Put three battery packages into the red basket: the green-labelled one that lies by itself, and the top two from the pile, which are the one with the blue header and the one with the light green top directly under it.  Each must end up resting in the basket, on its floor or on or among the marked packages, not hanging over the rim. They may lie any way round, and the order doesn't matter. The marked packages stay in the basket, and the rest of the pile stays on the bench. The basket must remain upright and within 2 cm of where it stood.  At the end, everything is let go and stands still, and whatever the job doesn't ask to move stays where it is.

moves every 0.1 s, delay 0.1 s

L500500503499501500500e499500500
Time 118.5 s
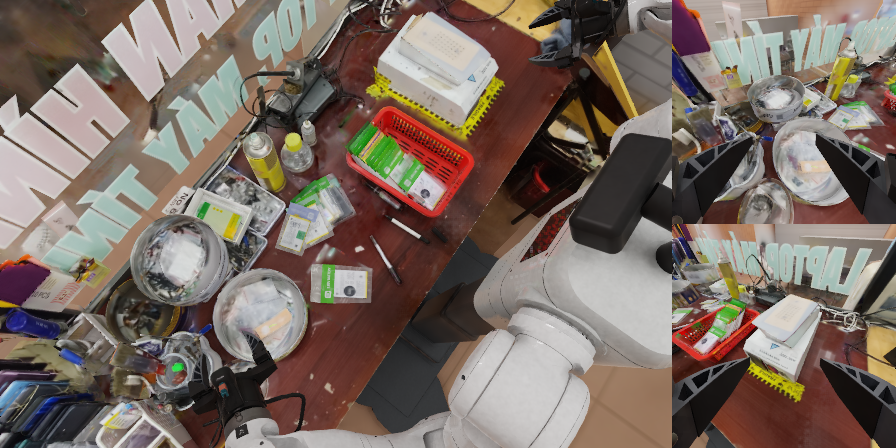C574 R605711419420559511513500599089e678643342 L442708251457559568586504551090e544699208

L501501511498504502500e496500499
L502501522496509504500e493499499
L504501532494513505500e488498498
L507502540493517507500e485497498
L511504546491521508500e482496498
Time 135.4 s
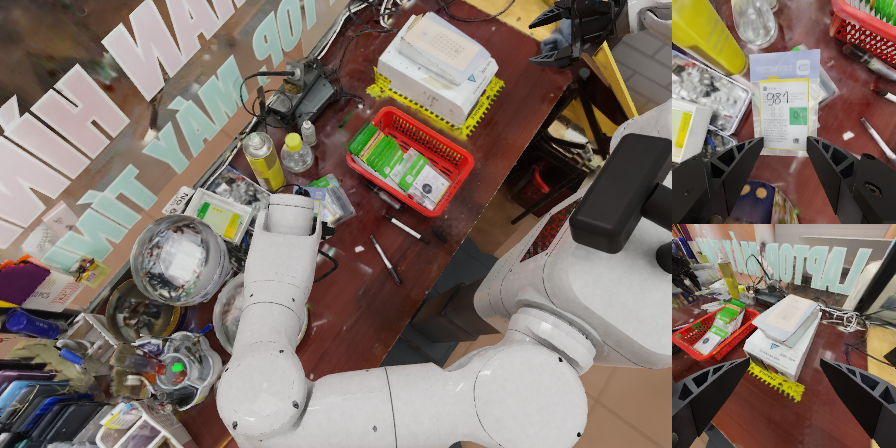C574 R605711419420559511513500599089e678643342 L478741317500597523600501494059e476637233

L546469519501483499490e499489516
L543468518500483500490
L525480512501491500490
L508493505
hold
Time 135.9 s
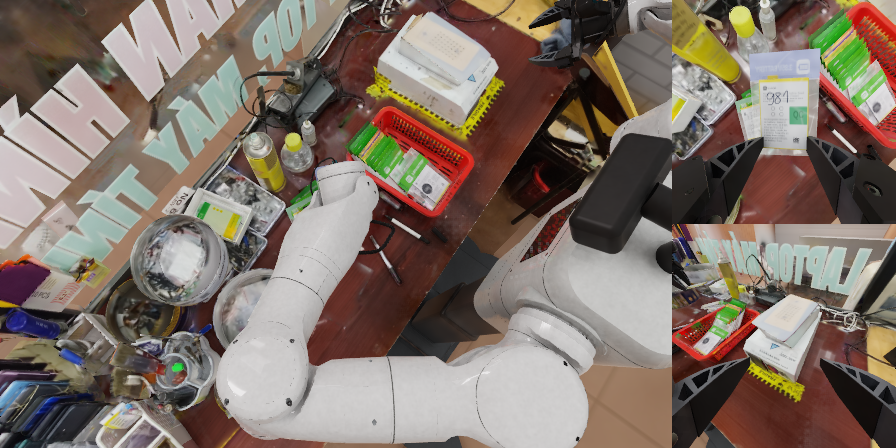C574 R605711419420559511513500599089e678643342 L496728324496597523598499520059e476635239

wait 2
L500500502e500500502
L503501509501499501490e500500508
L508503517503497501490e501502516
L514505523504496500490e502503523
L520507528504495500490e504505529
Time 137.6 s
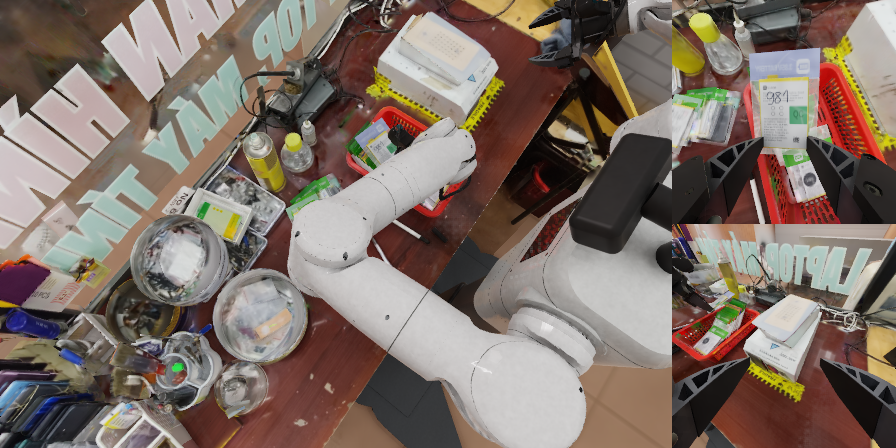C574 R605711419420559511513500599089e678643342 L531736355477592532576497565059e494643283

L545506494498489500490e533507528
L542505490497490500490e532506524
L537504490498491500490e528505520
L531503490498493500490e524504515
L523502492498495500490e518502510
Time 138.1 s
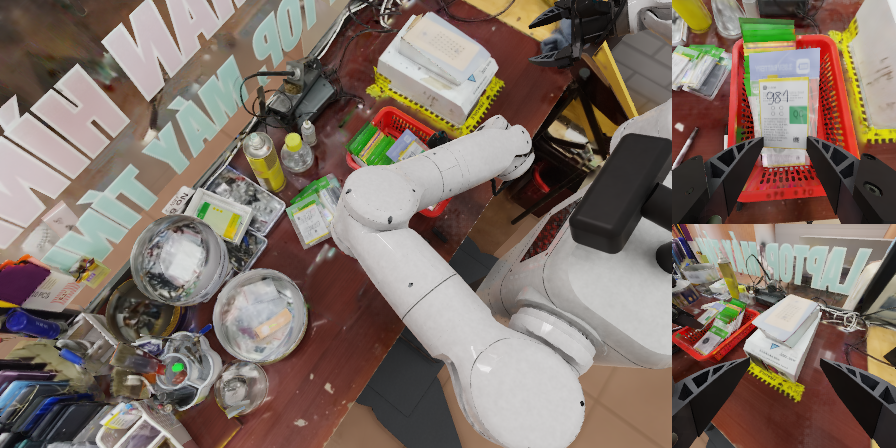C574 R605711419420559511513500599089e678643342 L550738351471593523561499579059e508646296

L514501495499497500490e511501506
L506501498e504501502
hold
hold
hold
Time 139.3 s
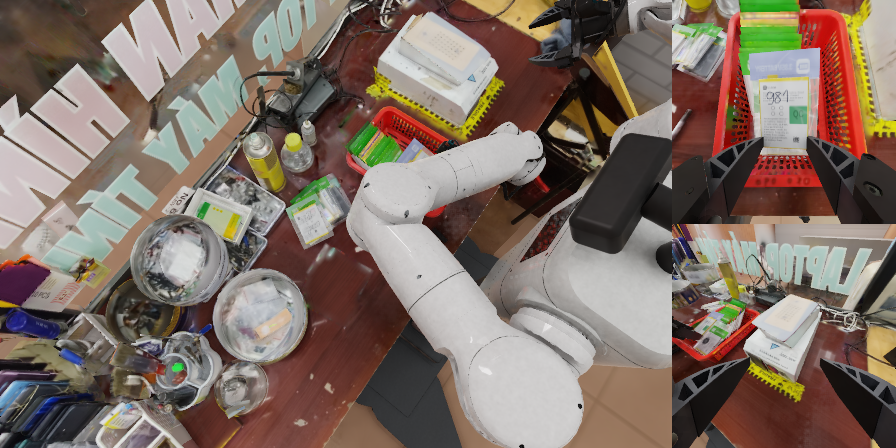C574 R605711419420559511513500599089e678643342 L555745349470593521557500582059e514650298

L501514499
L501513499
L501513500
L502514500
L502512499
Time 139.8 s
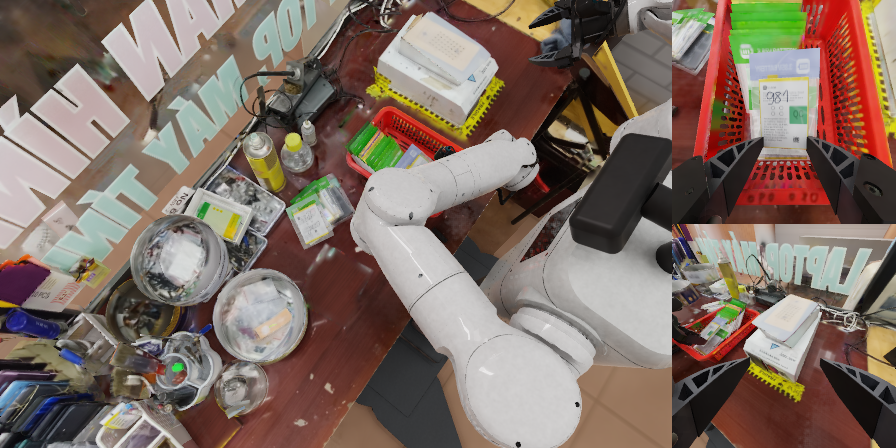C574 R605711419420559511513500599089e678643342 L555751349470593521557500582059e516653298

L501510499
L501507501
L501505501
L501503501
L501503500e499508496
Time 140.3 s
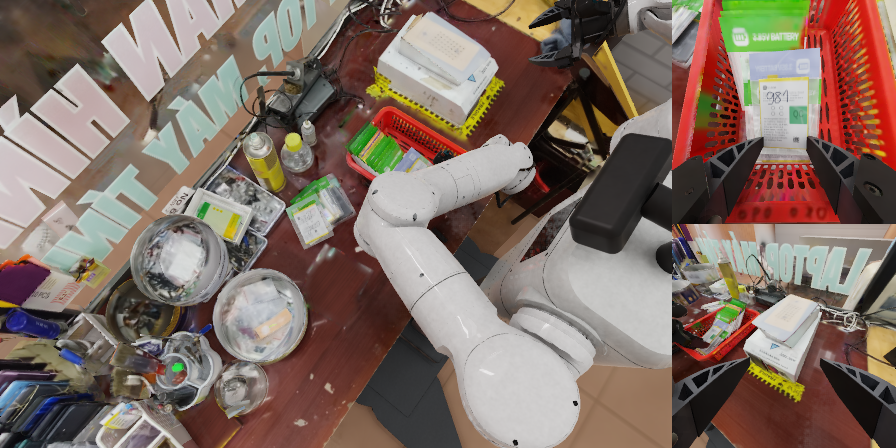C574 R605711419420559511513500599089e678643342 L555755349470593520557500582059e517656297

L501501500500500500515e498507496
L501501499500499499515
L499500501500499499510
hold
hold
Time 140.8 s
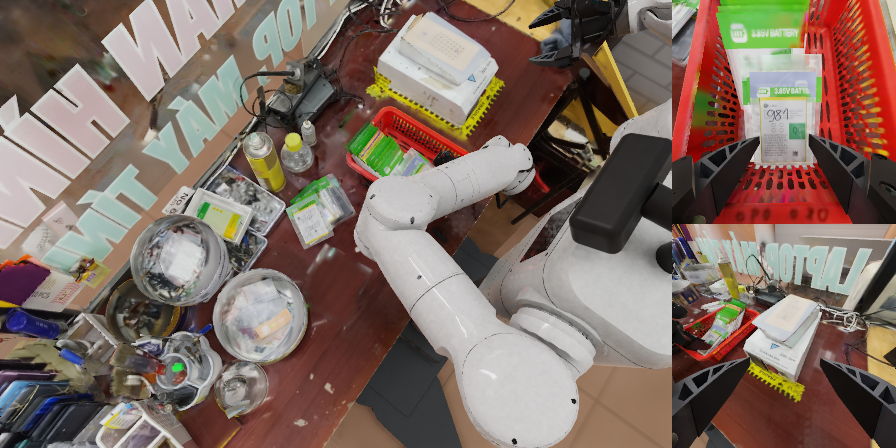C574 R605711419420559511513500599089e678643342 L556756349470593520557500582072e517658297

hold
L500488500
L500475500
L498459501501502499500
L495449500501504499500
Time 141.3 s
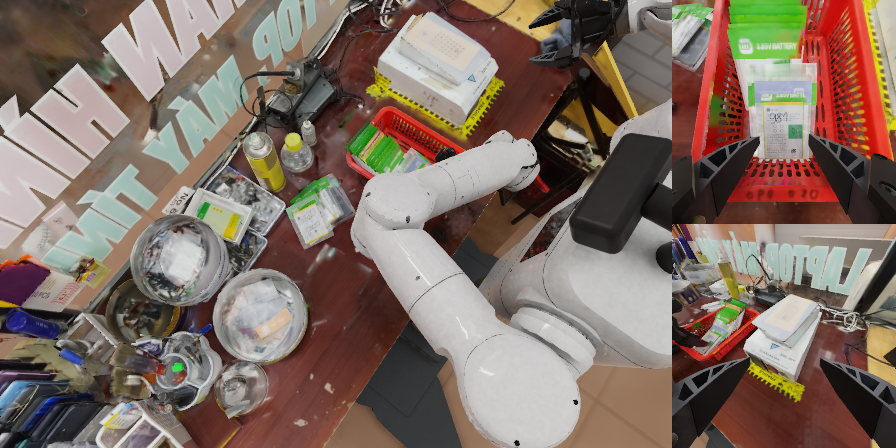C574 R605711419420559511513500599089e678643342 L556749349471594520558500582072e514654296

L482449497500509495510
L471454494499514492510e450461471
L460461492500514492506e448464460
L459465491501515492500
L473481493500507495500
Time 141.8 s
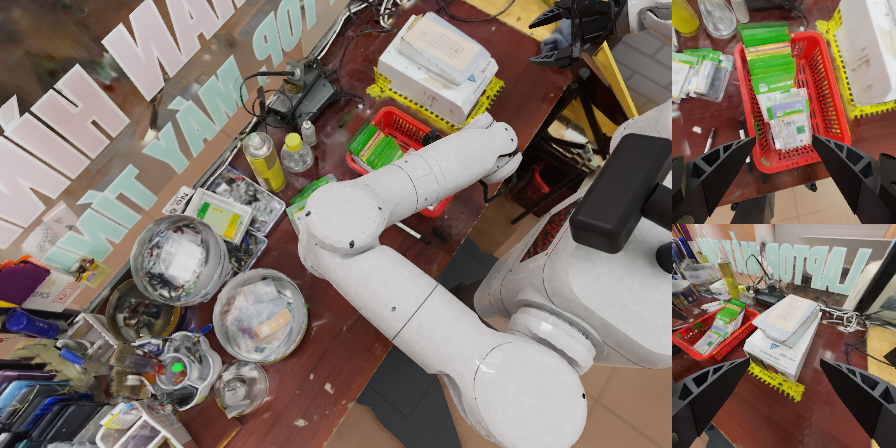C574 R605711419420559511513500599089e678643342 L544725344491597524577492563082e495638285

L488493499
hold
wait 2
L498501503e499500499
L489504509503502500500e496500495
L476508517506503500500e492499489
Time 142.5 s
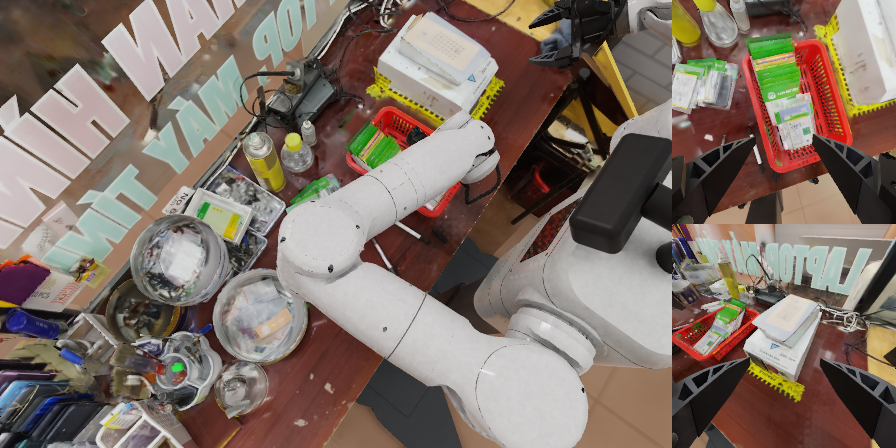C574 R605711419420559511513500599089e678643342 L540724346493596527578489562082e488635277

L461512520507504500500e489498484
L450514520507505501500e487497480
L441517514506506501500e486497476
L436520504504507500500e486497473
L432522492501507500500e486497471
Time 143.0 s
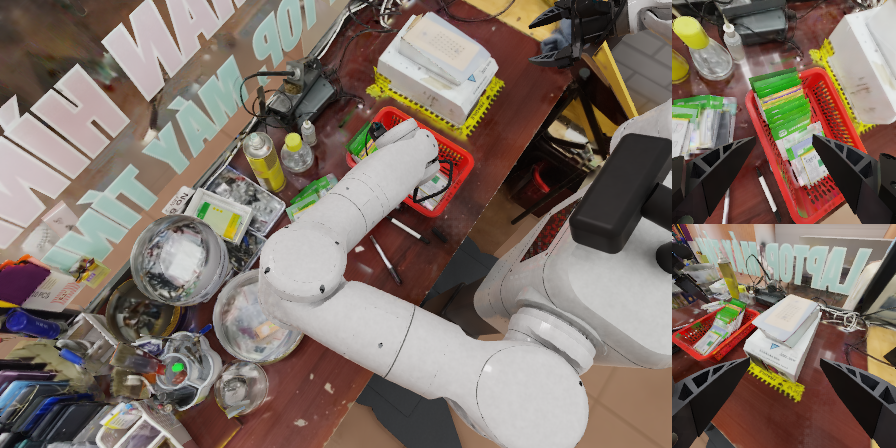C574 R605711419420559511513500599089e678643342 L520731354498593538585481550082e484634269

L432524479499506500500e487497470
L435525466496506498500e489497469
L440524454493505497500e490498469
L446521449492503497500e492498471
L456518447492501496500e494498474
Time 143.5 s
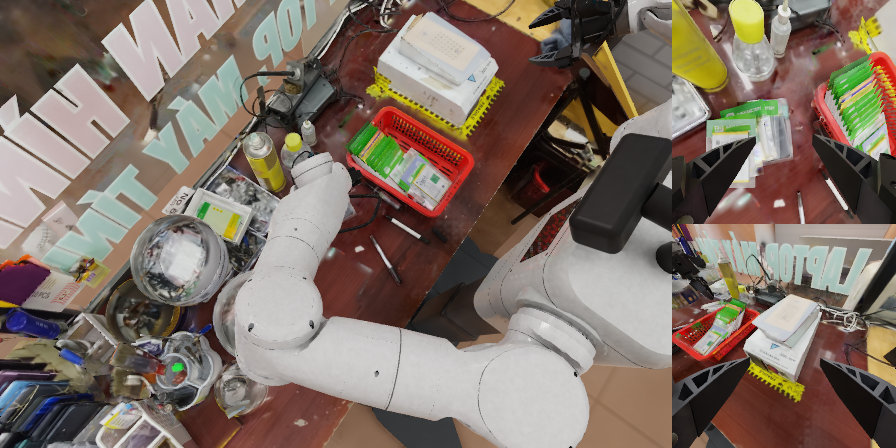C574 R605711419420559511513500599089e678643342 L488744336509595530590479538082e478633253

L465514451492500496500e496498478
L473509461493500496500e497499484
L484505477496499498500e499499490
L492502491e499499496
L498501497
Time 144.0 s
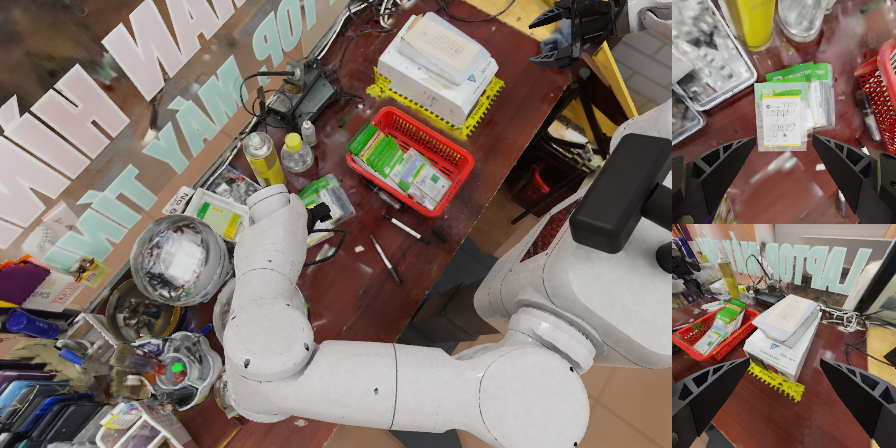C574 R605711419420559511513500599089e678643342 L478748320515597521589478540082e476633245

hold
L498500499
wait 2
L500506500
L501511501
L503514501
L504514501
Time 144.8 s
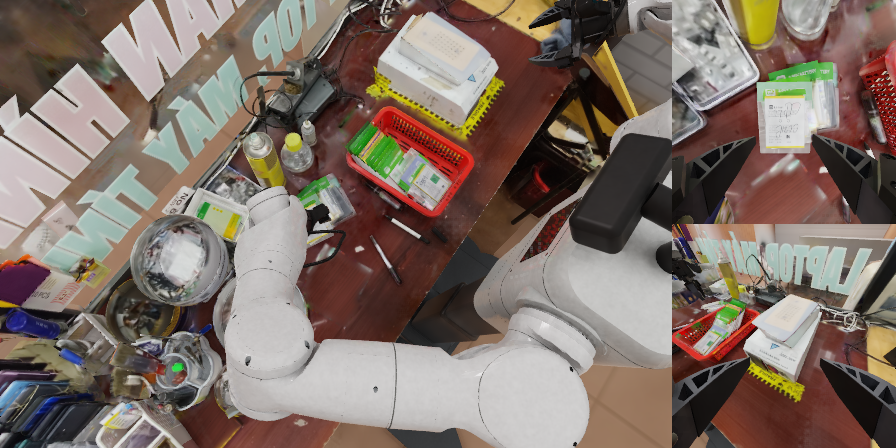C574 R605711419420559511513500599089e678643342 L478750320514597522589478541082e477634246

L504514502
L504515502
L503513501
L503511501
L502508502
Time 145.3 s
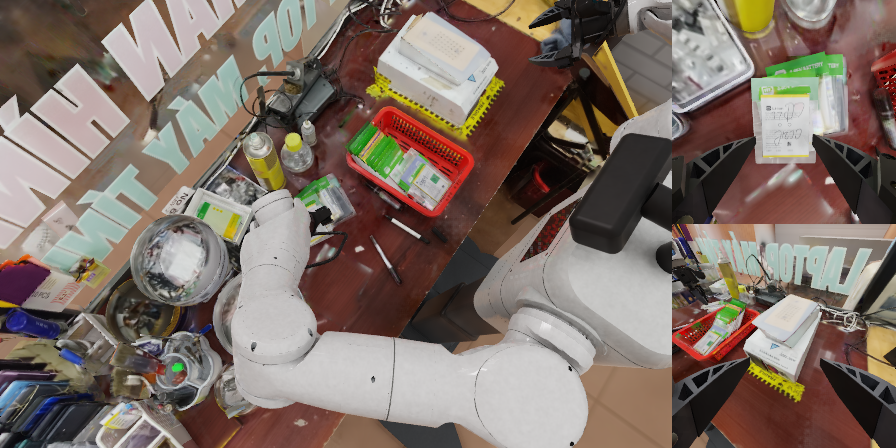C574 R605711419420559511513500599089e678643342 L479757321514597521589478541082e477638249

L502506501
L502504501
L502503501
L501502501500500500470
L500501500500500500470
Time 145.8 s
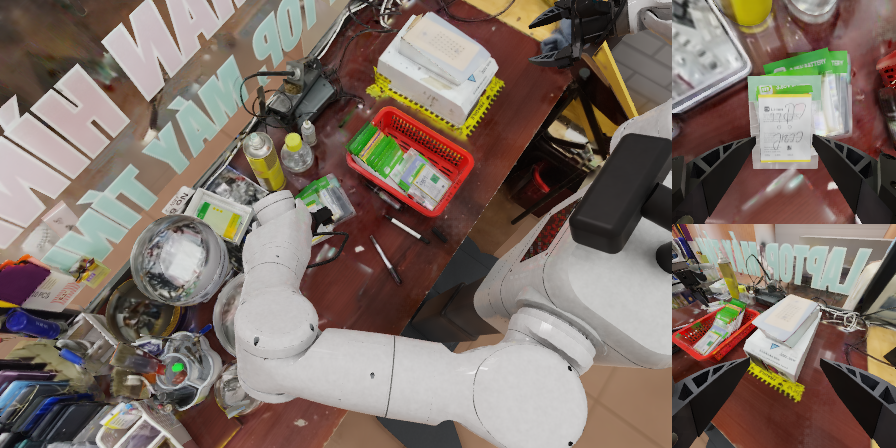C574 R605711419420559511513500599089e678643342 L479759321514597521589478541076e477639250

L501500500500500500482
L501500500500500500486
L501500501500500500486
L500500500500500500486
L500491500
L500482500
L503467503500497501490
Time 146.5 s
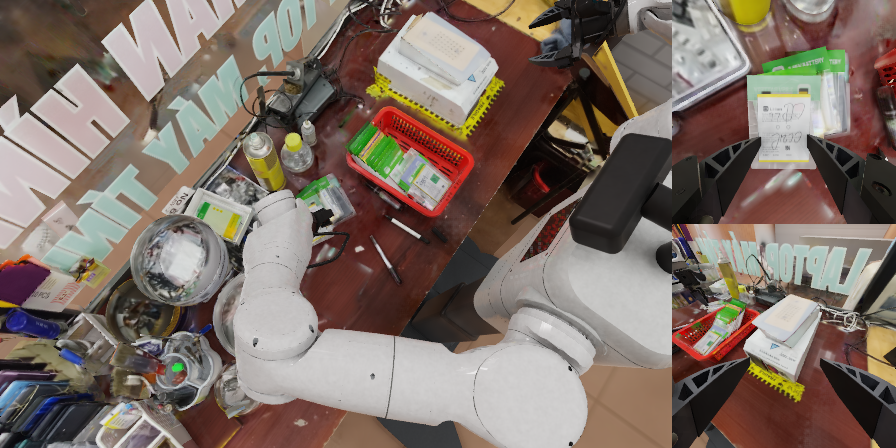C574 R605711419420559511513500599089e678643342 L480757321515597521589478541066e477638249

L507455506500494503490
L518451511501490505490
L525453514500486507490
L535459514499485507490
L538464516499485508490
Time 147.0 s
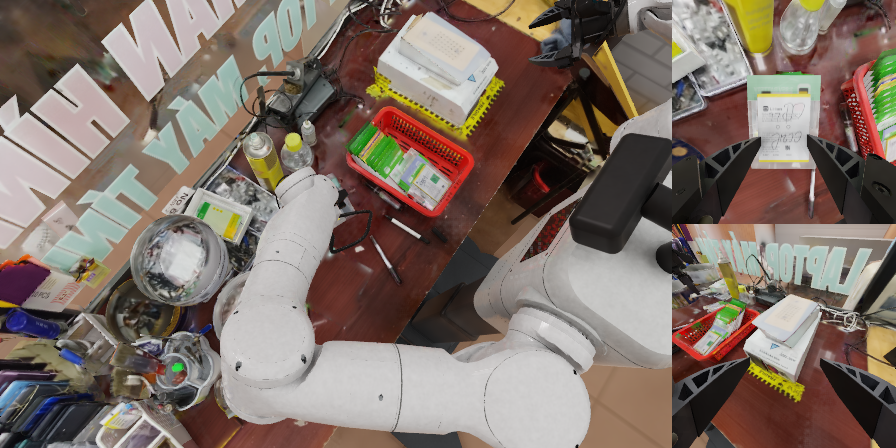C574 R605711419420559511513500599089e678643342 L488737324502598521580486559066e477627246

L525480510499493504490
L510493505
hold
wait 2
L500500503e501500504
L504504511500499504490e503504515
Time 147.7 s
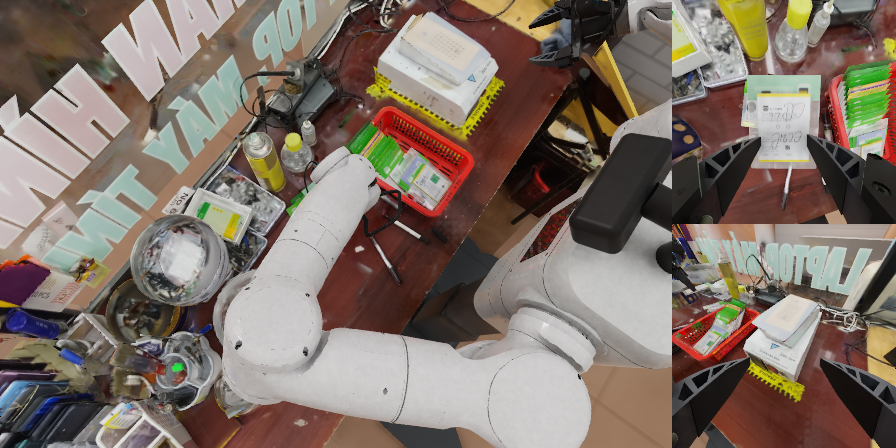C574 R605711419420559511513500599089e678643342 L496730327495598519574491566066e478623252

L512509522501498507490e507509531
L527514530501498508490e513514545
L538516534501497509490e521518554
L553516535502497508490e529522558
L567514532503496507490e536525558
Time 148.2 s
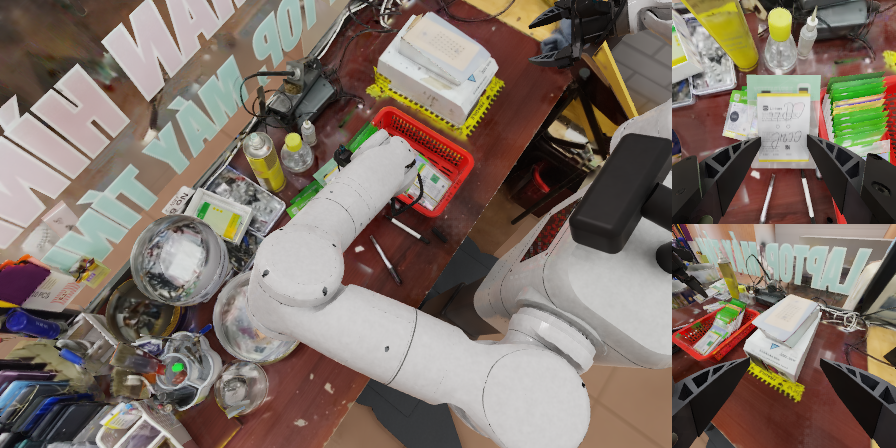C574 R605711419420559511513500599089e678643342 L507736343476595521569501572066e487630273

L578512525503495505490e543526555
L585510516502495502490e547525548
L583506508502495500490e547522539
L576502502501495498490e543518530
L561501497500496498490e534513521
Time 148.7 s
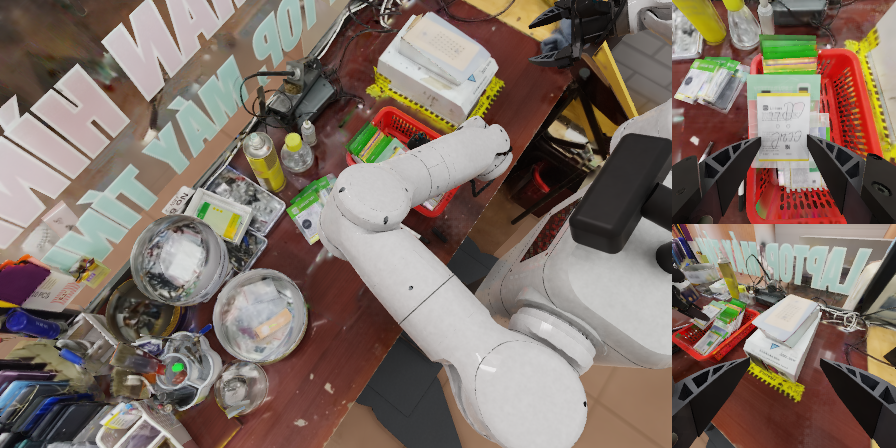C574 R605711419420559511513500599089e678643342 L545739351469593521559501581066e506640295

L538500498501498498490e521508511
L517500499e508503504
L503500500
hold
hold
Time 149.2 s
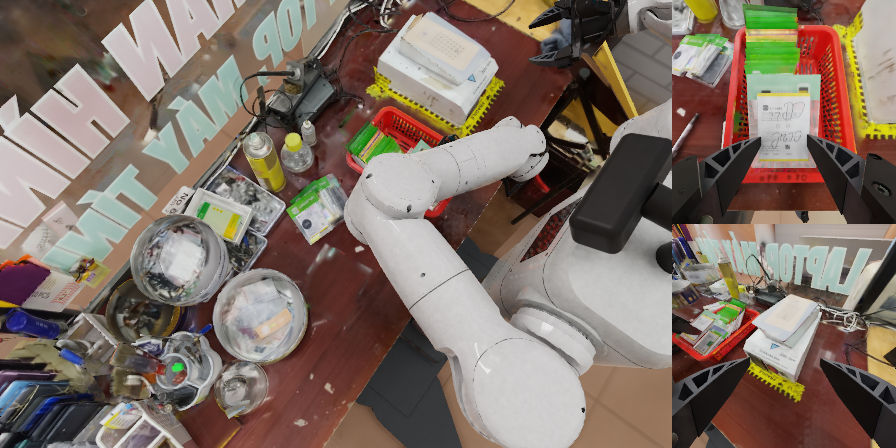C574 R605711419420559511513500599089e678643342 L554739350470593521557500582066e514643299

hold
L501506500
L501511500
L501515499
L501515500e503518498
L501515500e502519497
L502516498
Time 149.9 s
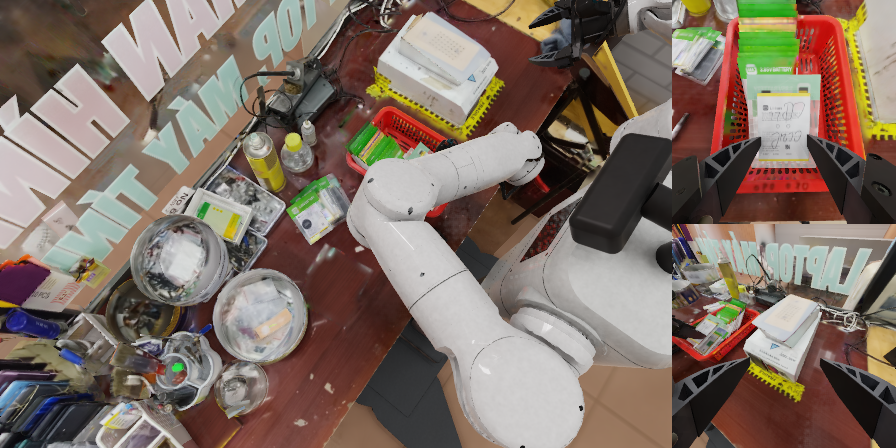C574 R605711419420559511513500599089e678643342 L555744351470593522558499582066e515648299

L500515499
L501514499
L501512499
L501510500
L500508500
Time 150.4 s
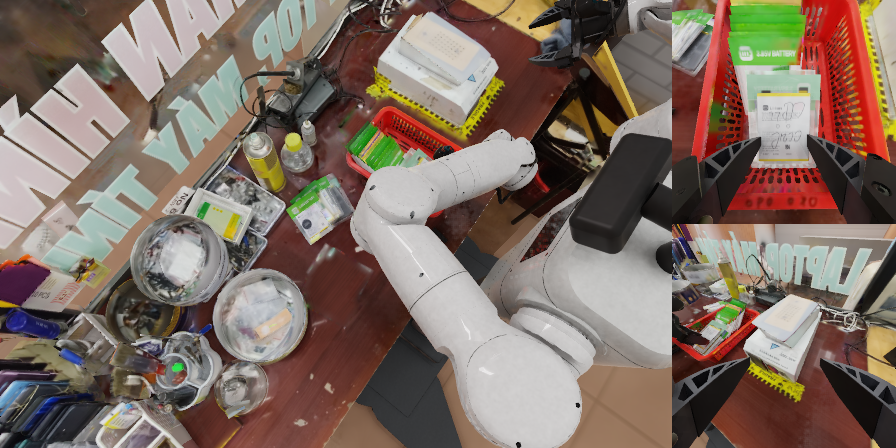C574 R605711419420559511513500599089e678643342 L555751350470593521557500582066e516653298

L501506500
L501504500
L501502500e501508498
L500501500500500500515e500507498
L500501499499499500515
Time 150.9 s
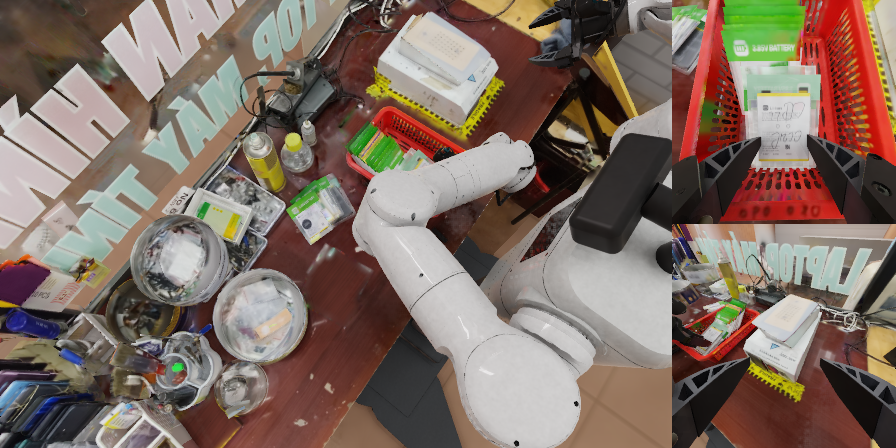C574 R605711419420559511513500599089e678643342 L555753350470593522557500582069e516655298

L499501500499500500511
hold
hold
hold
hold
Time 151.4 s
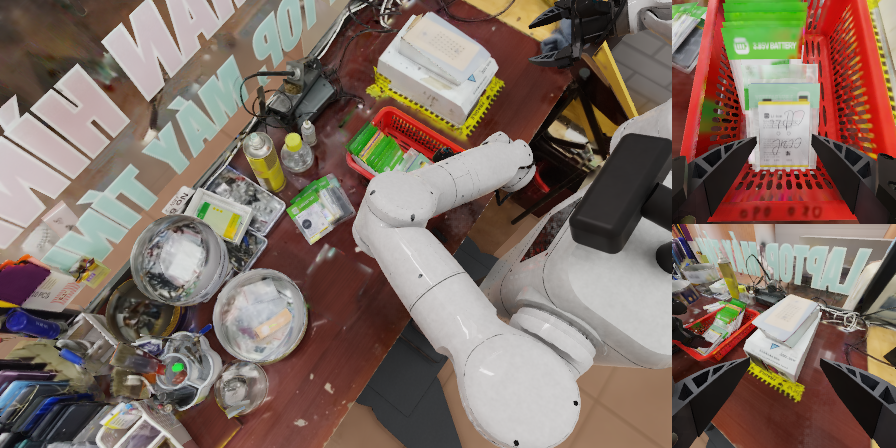C574 R605711419420559511513500599089e678643342 L555753350470593521557500582080e516655297

L500487500
L500475500
L498459500
L495449498
L491451495
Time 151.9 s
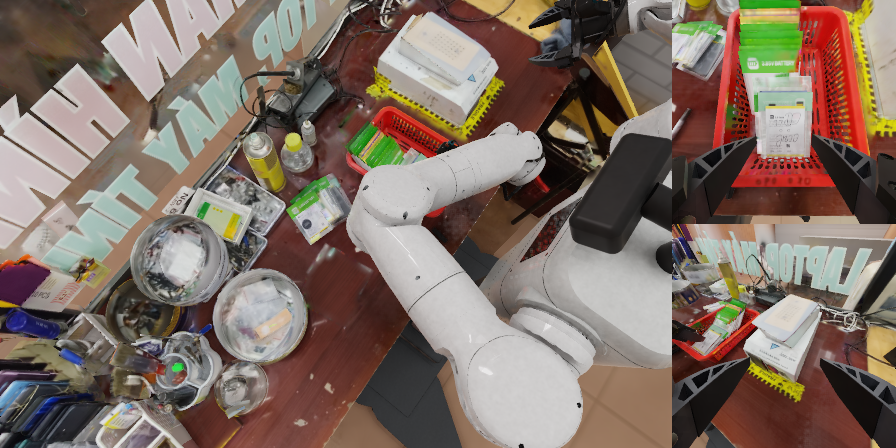C574 R605711419420559511513500599089e678643342 L555742349470593520557501582080e513649297

L488458491
L488470490e487471496
L491480492e492475497
L493489497
L497497500
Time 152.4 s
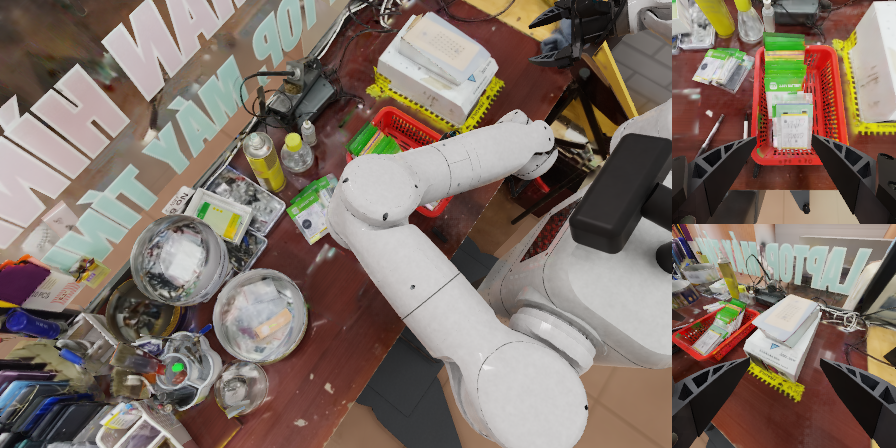C574 R605711419420559511513500599089e678643342 L551726345470593521557500582080e507636296

hold
hold
hold
hold
hold
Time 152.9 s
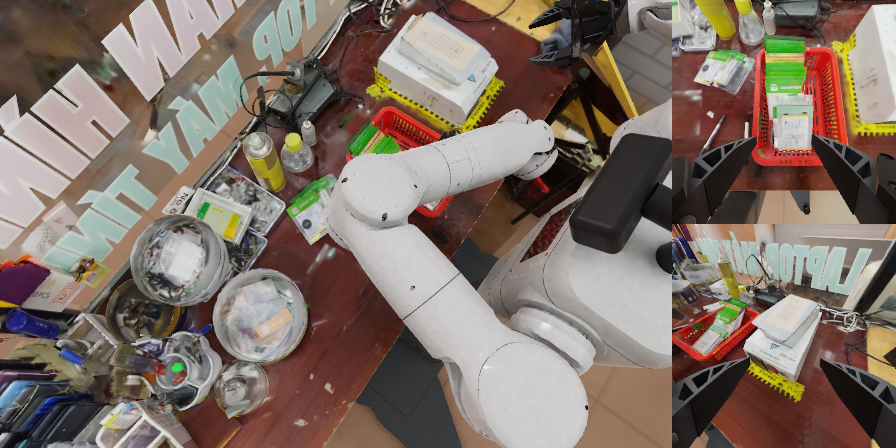C574 R605711419420559511513500599089e678643342 L551725345470593521557500582080e506635295

hold
hold
hold
hold
hold
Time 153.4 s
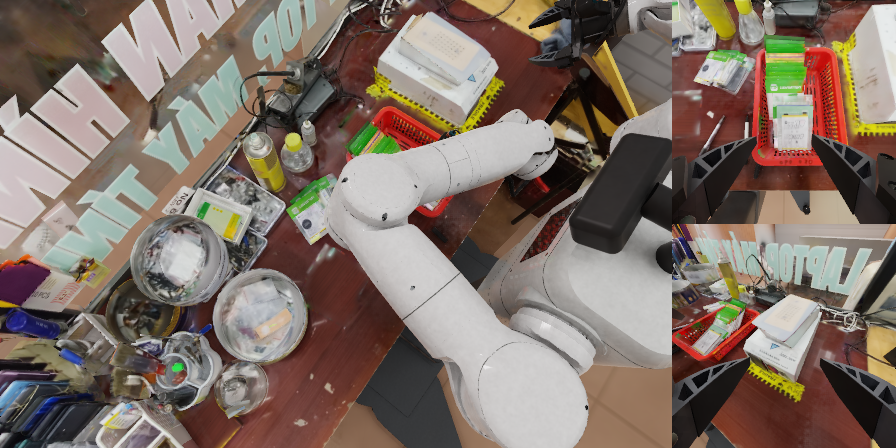C574 R605711419420559511513500599089e678643342 L551725345470593521557500582080e506635295

hold
hold
hold
hold
hold
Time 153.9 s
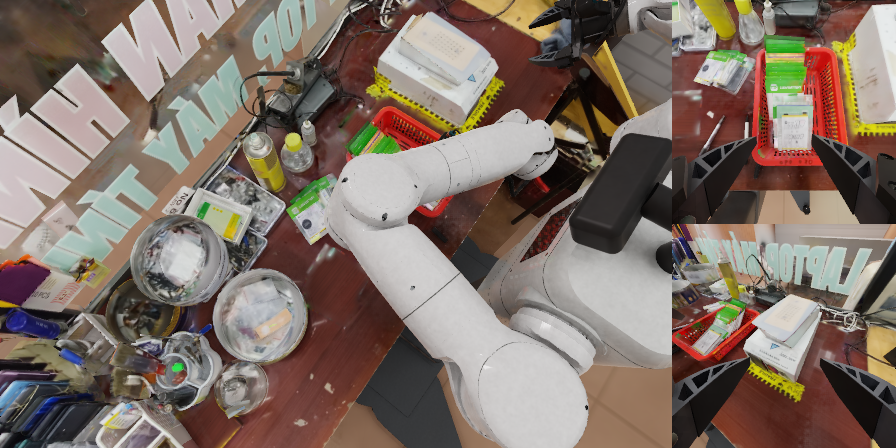C574 R605711419420559511513500599089e678643342 L551725345470593521557500582080e506635295

done
